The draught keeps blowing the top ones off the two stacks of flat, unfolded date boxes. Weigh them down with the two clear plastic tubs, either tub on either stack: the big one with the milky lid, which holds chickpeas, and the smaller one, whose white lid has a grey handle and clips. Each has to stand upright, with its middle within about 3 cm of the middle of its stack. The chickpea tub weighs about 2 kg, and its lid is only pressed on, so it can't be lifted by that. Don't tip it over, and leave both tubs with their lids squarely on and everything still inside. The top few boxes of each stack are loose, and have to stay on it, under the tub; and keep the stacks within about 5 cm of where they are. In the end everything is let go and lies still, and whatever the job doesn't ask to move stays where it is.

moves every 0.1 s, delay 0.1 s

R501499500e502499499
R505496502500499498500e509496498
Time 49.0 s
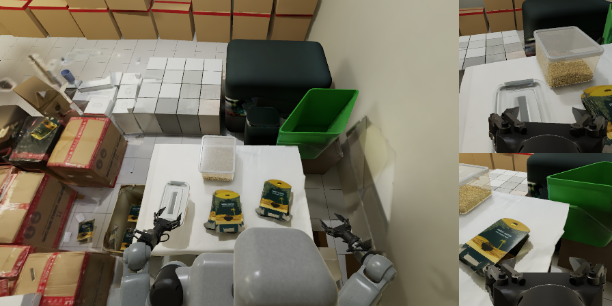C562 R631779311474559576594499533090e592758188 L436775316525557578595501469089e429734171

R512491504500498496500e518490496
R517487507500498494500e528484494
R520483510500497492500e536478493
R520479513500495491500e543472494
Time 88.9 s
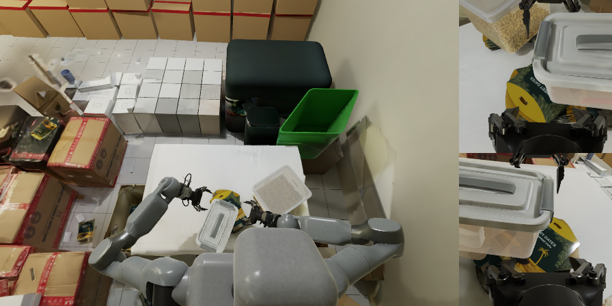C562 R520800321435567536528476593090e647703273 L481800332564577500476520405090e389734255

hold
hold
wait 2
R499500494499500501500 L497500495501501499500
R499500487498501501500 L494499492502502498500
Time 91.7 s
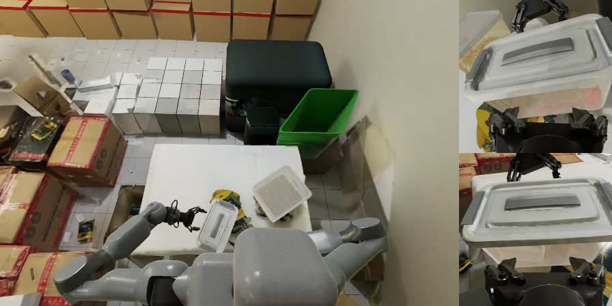C562 R507801292435569532538493592090e641715277 L476803306578563501467542416090e378712237

R492504505501500501500 L511504495
R492499503501500502500 L511498495500500498500
R493495503501500502500 L512495494499501496500
R494488503500499503500 L511489494498502497500
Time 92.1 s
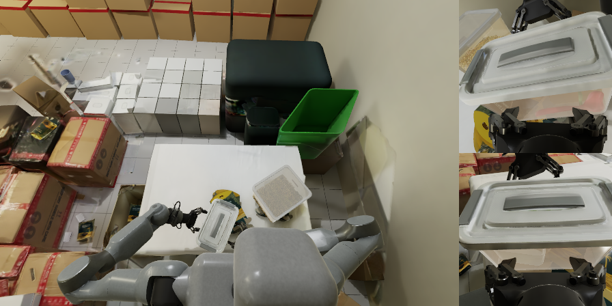C562 R505803293435568533538493592090e639717279 L478805305578563501467542416090e378715237

R495483504499499503500 L511484495497501498500
R496475507497500504500 L511477498496501499500
R496470508496500504500 L511473500494501499500
R497471510496500504500 L511473502494501499500
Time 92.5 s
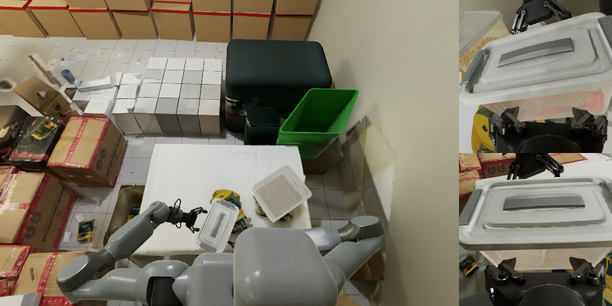C562 R505799293433569528538499592090e641714278 L479801305577564497466536413090e378714238

R497474510496500505500 L511476502494501500500
R497482509498500503500 L511484500497501499500e504511503
R497489508 L511490499499501497500
R496492504 L510495496499501497500
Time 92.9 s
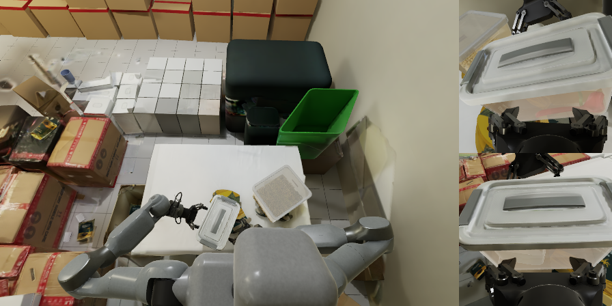C562 R505793294432569524538506592090e643710276 L479795307575566493466530411090e379716240

R495493504502499502500 L510495496499501497500
R495493504502499502500 L509495496500501497500
R495493504502500502500 L509495496500501497500
R495492503 L509495495500501497500
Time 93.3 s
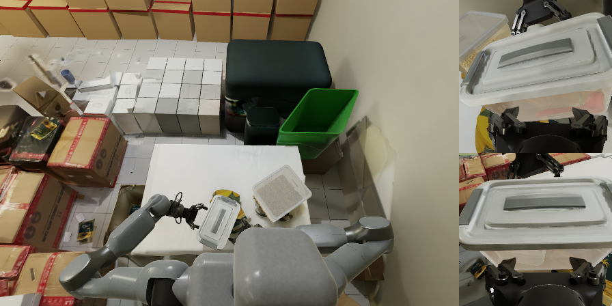C562 R505793295432569524538506592090e644709276 L479795307575566493466530411090e379717240

R495493503 L509495495499501497500
R495493503 L509495495499501497500
R495493503 L509495495499501497500
R495493503 L509495495499501497500
R495493503 L509495495500501497500
R495493503 L509495495500501497500
R497493508 L511495500
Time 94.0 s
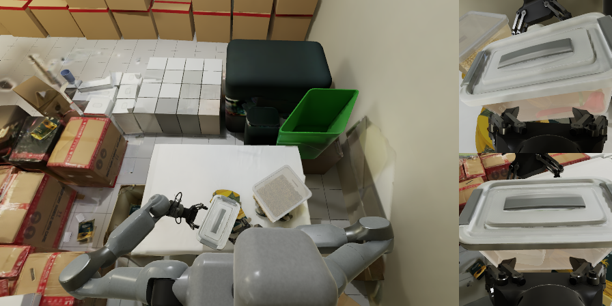C562 R505793295432569524538506592090e644709276 L479795307575565493466530411090e379717240

R499493513 L513495505
R503493525502499502500 L517495516
R506492532502498502500 L520495524
R509492540502499502500 L523495531500500497500
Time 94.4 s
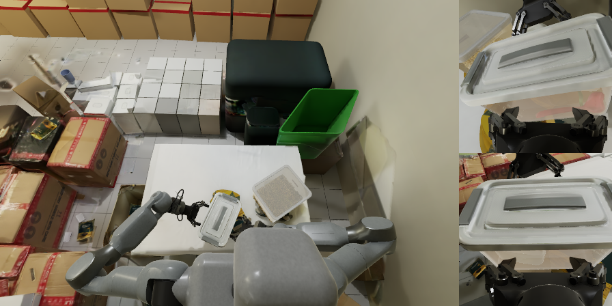C562 R507794299432570523538507592090e644707275 L481795312575565493466530411090e382723243

R510492542502499502500 L523496534
R508494540502499502500 L522498532500500498500
R507495537502499502500 L521500529
R503499527502499502500 L518504519500500497500
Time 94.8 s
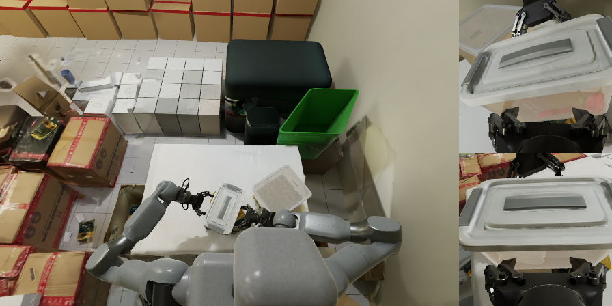C562 R513795313432570522536507593090e645704275 L486795325575565494466530411090e389735251

R499501519502499502500 L515507512
R496504510502499502500 L511508503
R494505505502499502500 L510508498
R493505502 L509507495
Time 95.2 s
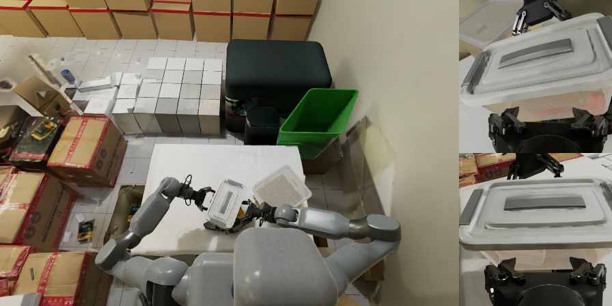C562 R514798319431569522536506593090e645704276 L488799331576565495468531411090e393740255

R493503501 L510506495
R496502502 L506505496499500499500
R499503502501500501500 L503506497499500500500
R503502501 L499504499
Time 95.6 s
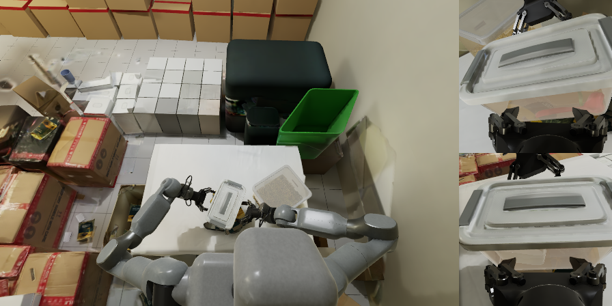C562 R514801319431569522536506593090e644705277 L488802331576565495468530410090e394740255

R505501501500500500500 L496504501500500500500
R513494499 L490495504
R518486496 L484487507
R513489498 L488489507
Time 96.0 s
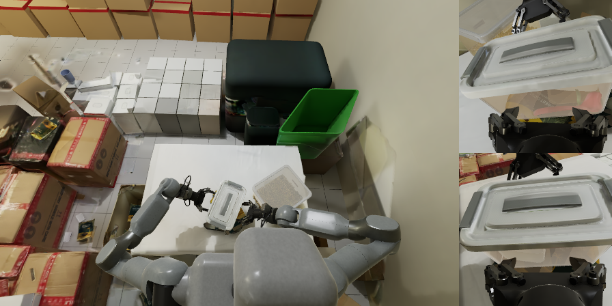C562 R517800318431569522536507593090e645704275 L485802331576565495468530410090e393740255

R506495501 L496496504e497494503
R502499501
hold
hold
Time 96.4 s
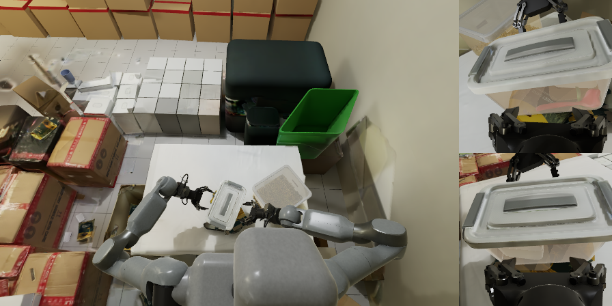C562 R519798318431569522536506593090e648702271 L483800333575566495468530410090e391737256

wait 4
R503491493 L496490501
R506483486 L493480501
R511470482 L487466503
R515461481 L485458502
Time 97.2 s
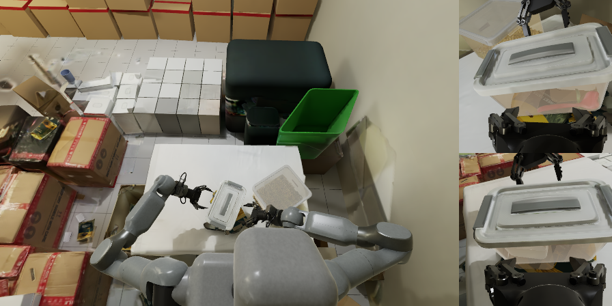C562 R521793314431569522536506593090e650699266 L481795333576565495468530410090e390735255

R513453489 L484456504
R510451496 L485457503
R505469502 L491474502e491482501
R502488504 L497491501e495490502
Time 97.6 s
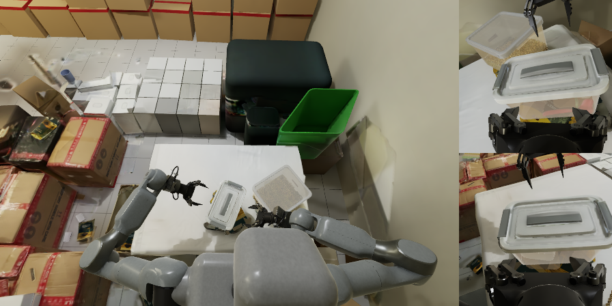C562 R525777309431569521536507593090e654693253 L475778333576565495468530410090e385728255

R501499502 L501501498
hold
hold
hold
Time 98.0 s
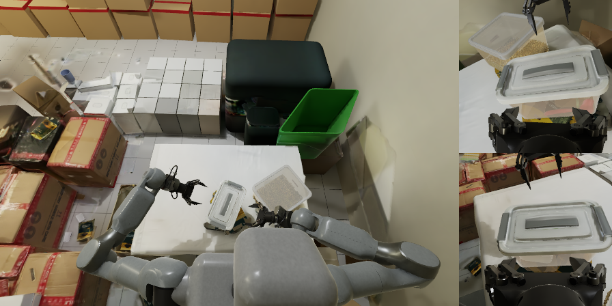C562 R525776310431569522536506593090e654693251 L475777334575565495468530410090e384725255

hold
hold
hold
hold
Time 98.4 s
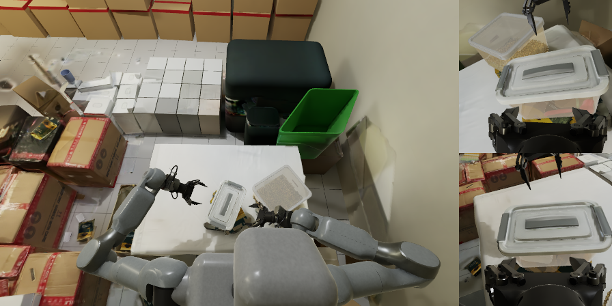C562 R525776310431569522536506593090e654693251 L475777333576565495468530410090e384725255

hold
hold
hold
hold
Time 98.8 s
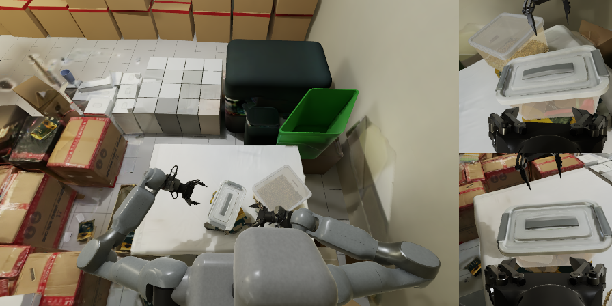C562 R525776310431569522536506593090e654693251 L475777333576565495468530410090e384725255

hold
hold
hold
hold
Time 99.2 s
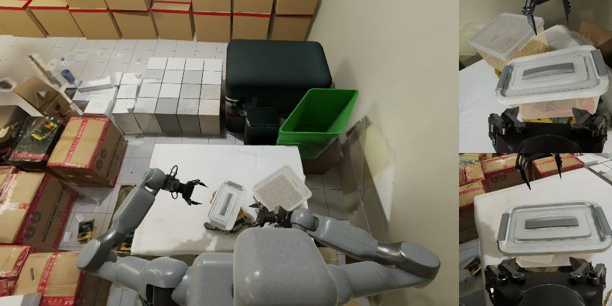C562 R525776310431569522536506593090e654693251 L475777333576565495468530410090e384725255

done
